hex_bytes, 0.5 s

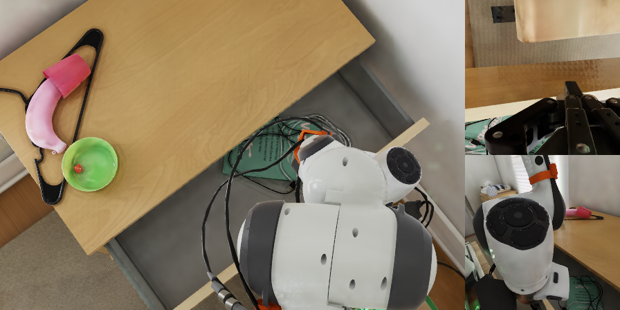R 212 1381 135, -23 96 -18, -76 -29 -58, 0. Camera 1398, 0 98 20, 100 0 0

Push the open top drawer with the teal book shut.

766747A6B7D57D1810FFF
